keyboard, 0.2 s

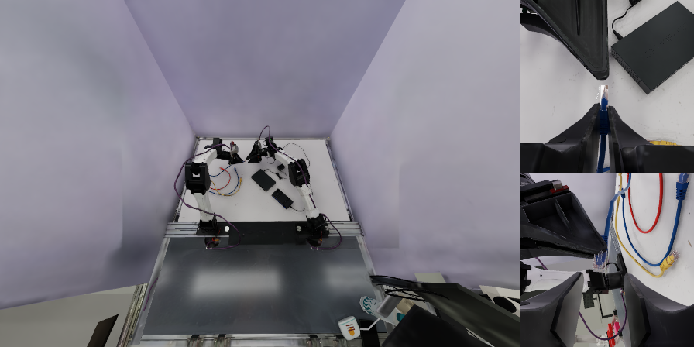R -88 826 612, -97 21 -11, 21 98 2, 36. L -135 821 596, 93 35 9, 10 -1 -100, 8. Camera 954, -1 86 52, 100 1 0

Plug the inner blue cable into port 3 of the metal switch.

L> r1 x8
